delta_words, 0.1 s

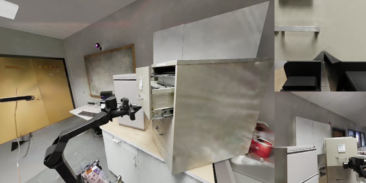R 7 249 574, 96 -6 29, 29 -1 -96, 0. Camera 731, -1 23 97, 100 5 0

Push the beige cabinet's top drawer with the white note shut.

R right 12 up 1 cw 1
